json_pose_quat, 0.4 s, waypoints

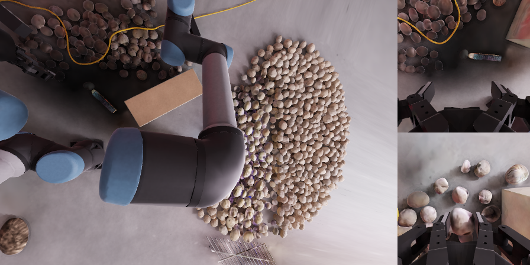R 496 -179 119, -1 0 -100, -92 -40 1, 36. L 324 226 309, 0 -2 -100, -66 -75 1, 85. Camera 153 -123 854, -5 -23 -97, 0 -97 23
{"right": {"position": [0.496, -0.179, 0.119], "rotation": [0.002, 0.837, -0.547, -0.003], "gripper": 0.036}, "left": {"position": [0.324, 0.226, 0.309], "rotation": [0.007, 0.936, -0.351, 0.003], "gripper": 0.085}}

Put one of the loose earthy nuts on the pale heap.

{"right": {"position": [0.485, -0.298, 0.180], "rotation": [0.002, 0.794, -0.608, 0.001], "gripper": 0.001}, "left": {"rotation": [0.011, 0.935, -0.355, 0.005]}}
